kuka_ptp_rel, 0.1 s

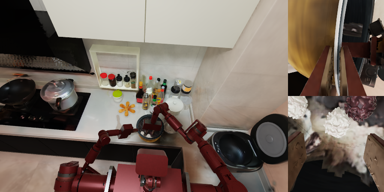R joints -17 108 33 -28 60 94 38, 453 -9 95, -15 12 -98, 3 -99 -13, 47. L joints 64 88 -62 -102 -47 66 -62, 441 100 136, 38 -82 -42, 18 -38 91, 4. Camera -95 33 1224, 64 2 -77, 7 -100 3

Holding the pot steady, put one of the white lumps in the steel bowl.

R: PTP_REL {A1 -0.17, A2 -0.07, A3 -0.09, A4 -0.17, A5 0.00, A6 -0.06, A7 0.03}
R: GRIP(47.3)
L: GRIP(0.0)
